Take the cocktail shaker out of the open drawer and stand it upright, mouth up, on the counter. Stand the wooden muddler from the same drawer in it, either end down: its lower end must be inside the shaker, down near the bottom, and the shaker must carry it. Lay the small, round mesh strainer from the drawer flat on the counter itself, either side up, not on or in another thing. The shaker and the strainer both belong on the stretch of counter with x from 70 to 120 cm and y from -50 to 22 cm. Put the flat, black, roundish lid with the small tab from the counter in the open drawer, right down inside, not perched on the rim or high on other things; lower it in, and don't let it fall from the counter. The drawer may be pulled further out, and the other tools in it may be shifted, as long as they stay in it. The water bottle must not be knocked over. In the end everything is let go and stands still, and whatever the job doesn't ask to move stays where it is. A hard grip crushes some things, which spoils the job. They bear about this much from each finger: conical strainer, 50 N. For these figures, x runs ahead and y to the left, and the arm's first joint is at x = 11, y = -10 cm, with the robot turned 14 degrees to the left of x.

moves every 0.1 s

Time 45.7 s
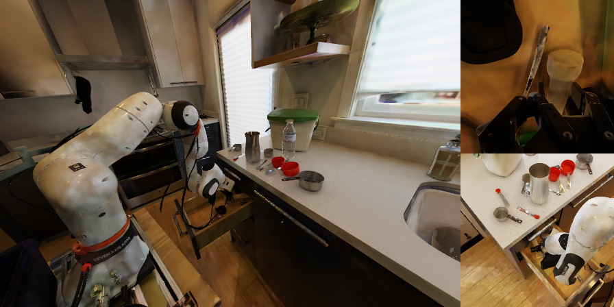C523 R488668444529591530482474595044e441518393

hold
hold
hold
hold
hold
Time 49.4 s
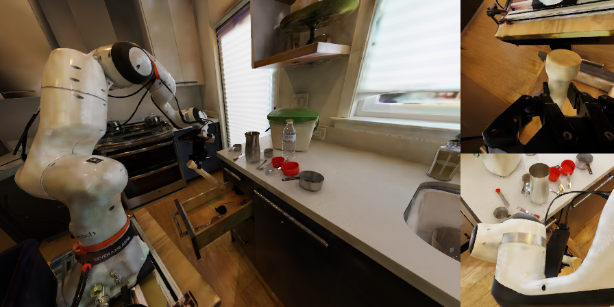C523 R446590418497565424416539538032e414478378

R532428511487475510490
R532426511488475510490
R531424510488475509490
R530422509489475509490
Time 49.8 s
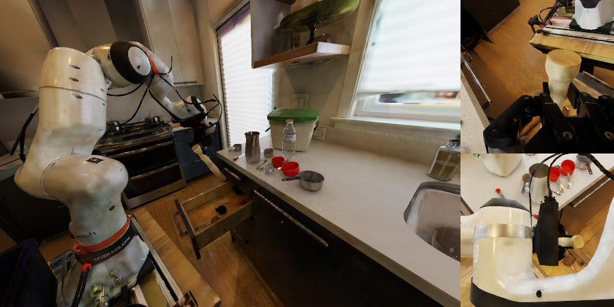C523 R456570418511555417407535511032e413477377

R529421509489475510490
R528421508489475510490
R528421508489475510490
R528422507488475510490
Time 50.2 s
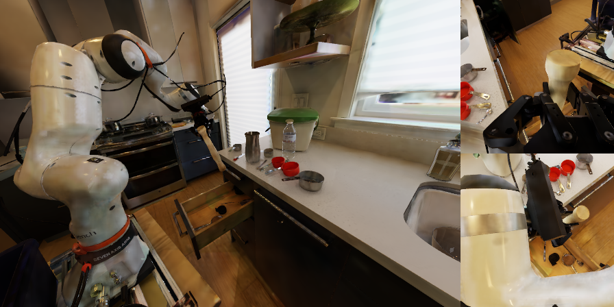C523 R464550418525548416405528488032e412474374

R528422507488475510490
R527422507488476510490
R527422507488476510490
R526422506488476510490
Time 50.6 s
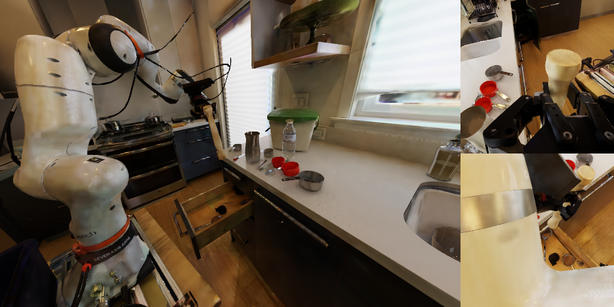C523 R475525418544540420410516459032e409470367

R529423507489475510490
R531424508489475509490
R540430512491474507490
R548438517493473506490
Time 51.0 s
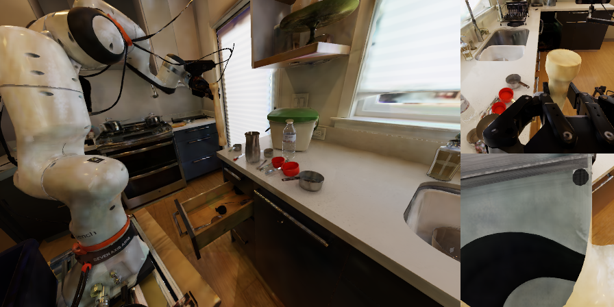C523 R483506418557536426420506441032e408466360

R551453520496474505490
R551464519497477503490
R549472519498479502490
R536481516498484501490
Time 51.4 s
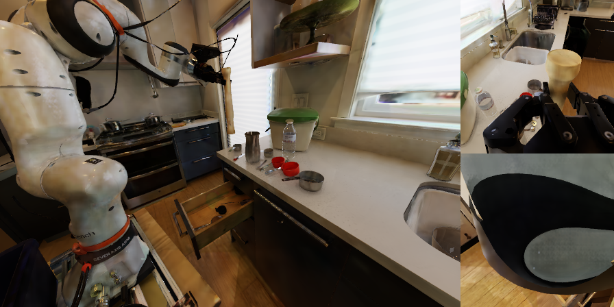C523 R497493422571536439434502425032e408463354

R536487518498486501490
R539490521498487501490
R544490523498487501490
R538491520498490500490
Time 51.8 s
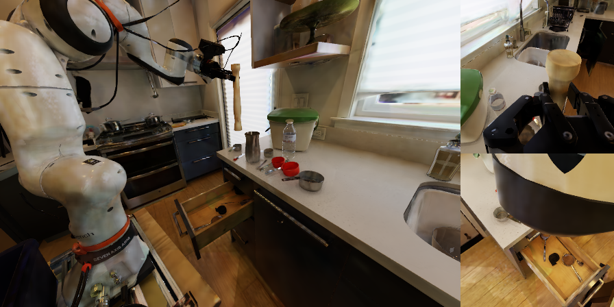C523 R508490425577536447443501418032e409463352

R535495521499493500490
R531498523499495500490
R529500525499496500490
R528500526499496500490
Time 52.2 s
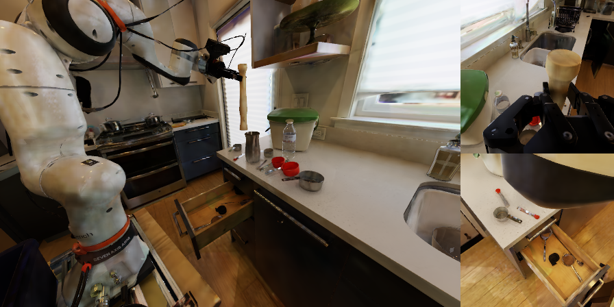C523 R515491427578537450446501416032e411464353

R526499525499497500490
R523497523499497500490
R521496522499497499490
R520496522499497499490
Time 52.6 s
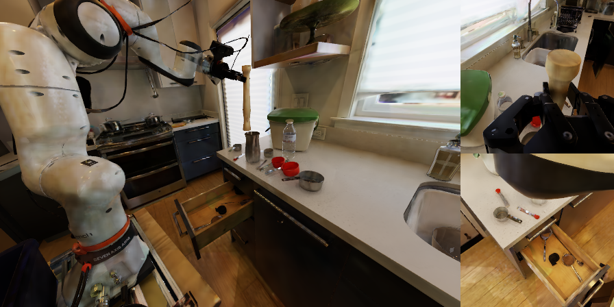C523 R518492429578537450446501416032e412465356

R520496521499497500490
R520497521499497500490
R518496520499497500490
R515496519499497500490
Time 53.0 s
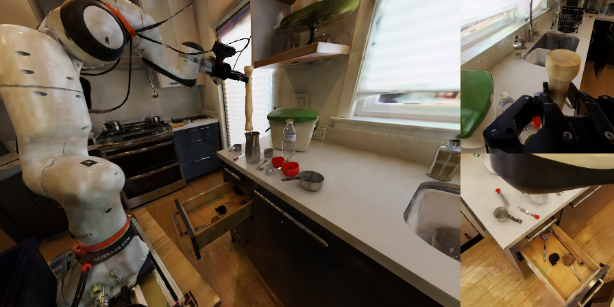C523 R521492430579536450446500416032e413466358

R513495518499497500490
R511495517499497500490
R511495517499497500490
R509495514
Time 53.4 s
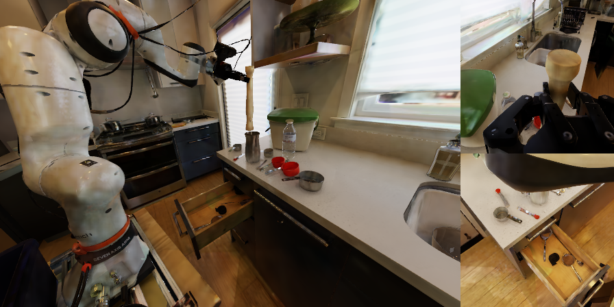C523 R522492432579536451447499415032e414466359

R507495511
R504495506
R501496503
R499497500
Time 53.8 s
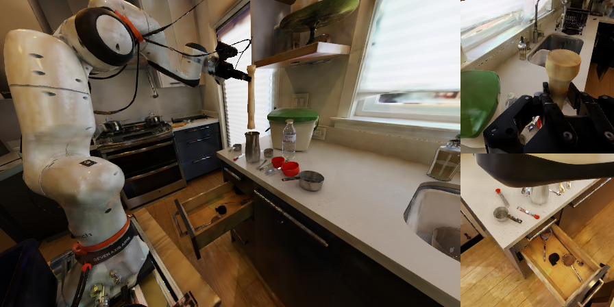C523 R524491435580536451448499414032e415468362

R498498499
R498500498
R498501498
R498501498
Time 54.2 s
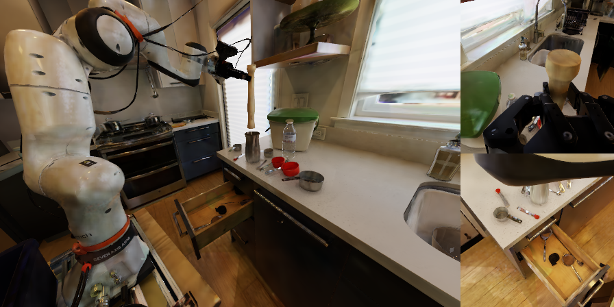C523 R524491435580536452448500414032e415468362

R498501498
R498501498
R498501498
R498501497
R498500497
R498501497
R498501497
R498500497
R498500498
R498499498
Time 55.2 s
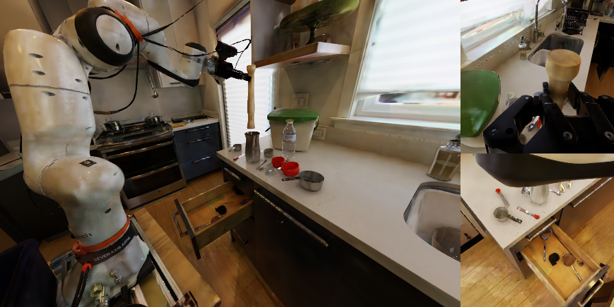C523 R524491435580536452448499414032e415468362

R499499498
R499500499
hold
hold
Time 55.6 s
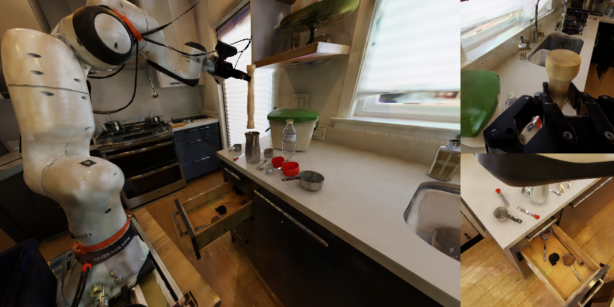C523 R524491434580536452448499414032e415467361

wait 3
R503506502
R505512503
R506527503
R506539503
R506546505501500499490
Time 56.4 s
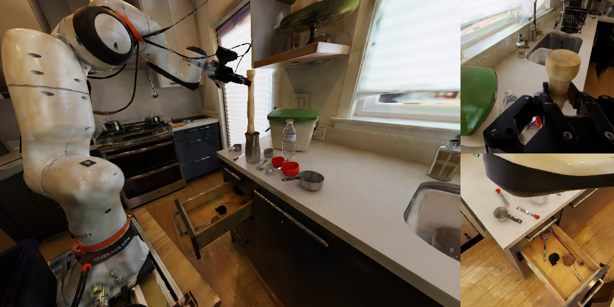C523 R524497434579536451447499415032e415468361

R505550505
R505551505501499498490
R504551505
R504551504
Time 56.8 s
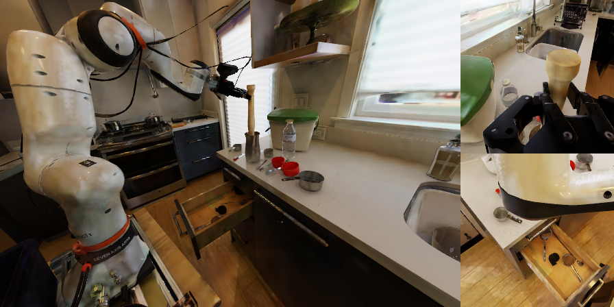C523 R523510434579535450447500415032e416468362

R504550504502498498490
R504547504
R505535503
R505530503
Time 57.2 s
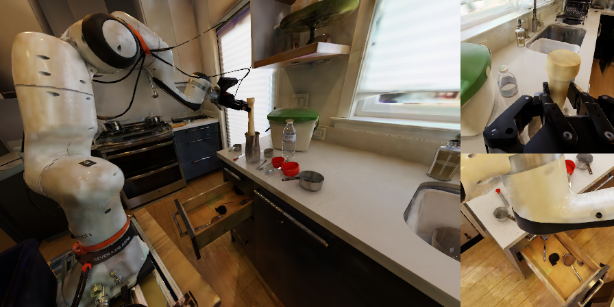C523 R523525433580534451448501415032e416469364

R505525504
R505523504
R505521505
R506519505
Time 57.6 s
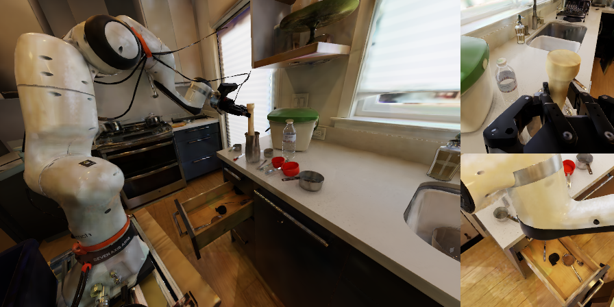C523 R522531433580534451448501415032e417470365

R506517505
R506515505
R506514505
R506513505
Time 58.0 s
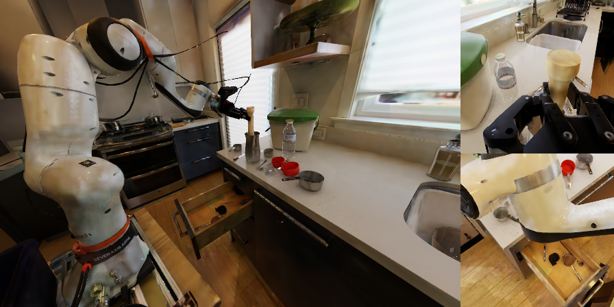C523 R522535433580534451448501415032e417470366

R506513505
R507510505
R507507505
R507505505
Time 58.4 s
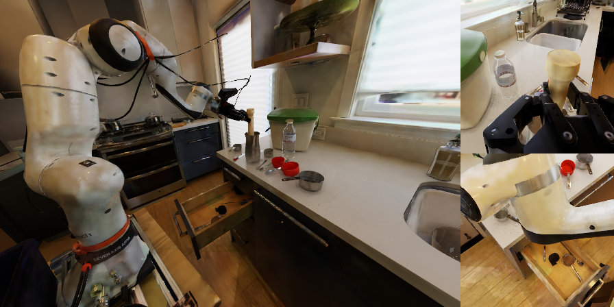C523 R522537433581534451448501415032e417471366

R507504505
R506504505
R506503504
R504503504
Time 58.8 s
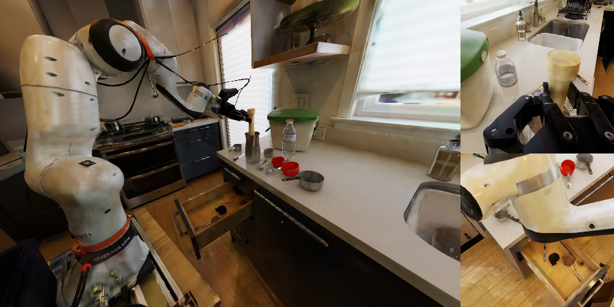C523 R523537433581534452449502414032e417471366

R503503503
R502503503
R502503503
R502503503
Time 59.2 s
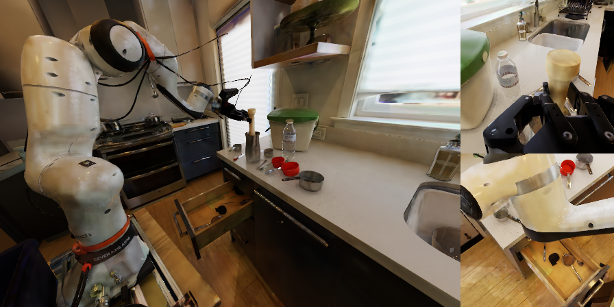C523 R524537434581534452449502414032e418471366

R501503502
R500503501
R499503500
R499503499
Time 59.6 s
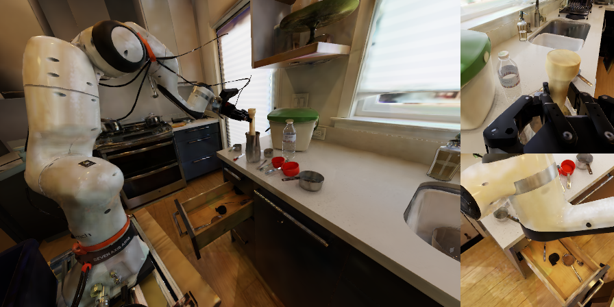C523 R524537434581534452449502414032e418471367

R499502499500501500533
R498502500500501500533
R498502500500501500533
R497500499500501500524
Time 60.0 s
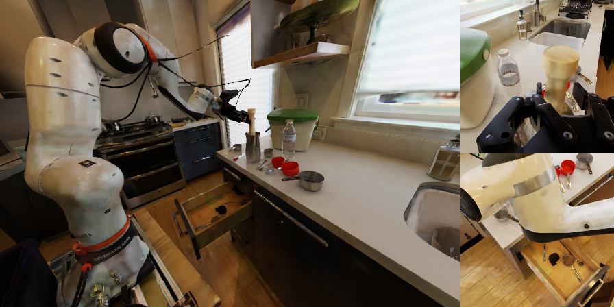C523 R524539435581534452449502414054e418472368

R486491505502503500515
R475484512505506499505
R461483515509512499500
R450484515511517498500
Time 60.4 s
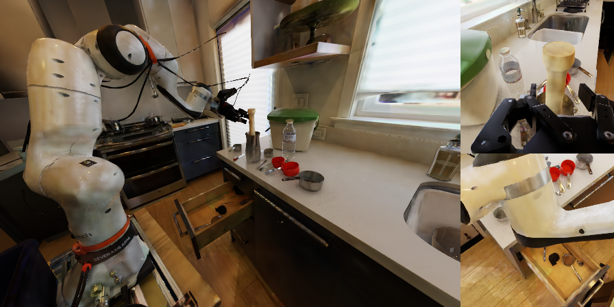C523 R521538438580536452446507416064e418472369

R457487510508516499500
R462495503509518498500
R466502496511520498500
R468509490513523498500
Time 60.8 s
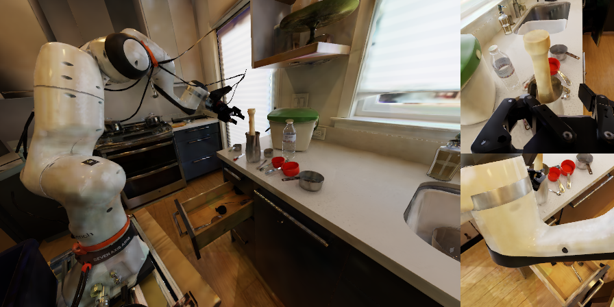C523 R509539441571543444433520429064e416475373

R467511488514524498500
R467512487515525498500
R467512487515525497500
R467513486515525497500
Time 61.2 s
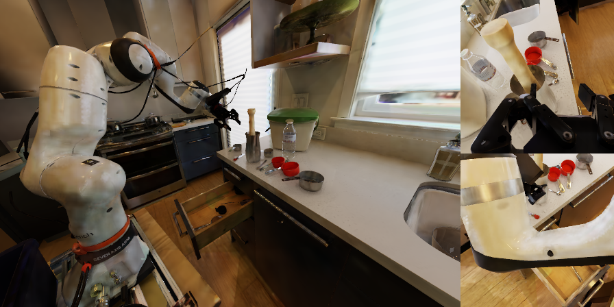C523 R501546439559552438419533451064e417477375

R467513485515525498500
R468513484514524498500
R469512483514524498500
R469512482514524498500
